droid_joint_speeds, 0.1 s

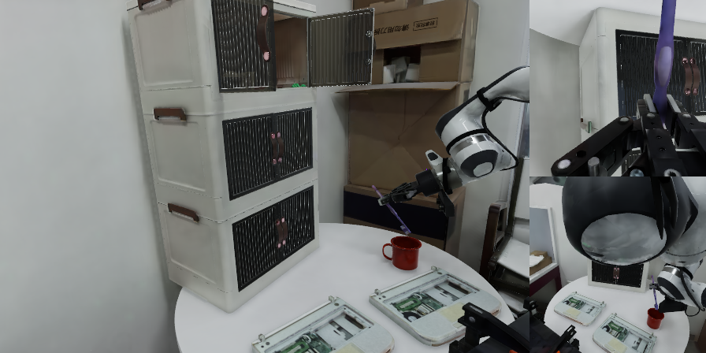R joints -74 72 41 -90 40 140 -127, 633 -303 222, 70 56 -44, -60 80 5, 13. Camera 18 501 580, 82 -50 -26, -53 -84 -6

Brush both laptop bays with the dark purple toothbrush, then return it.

[0.10, 0.28, -0.07, 0.29, -0.05, -0.05, -0.05, 1.00]
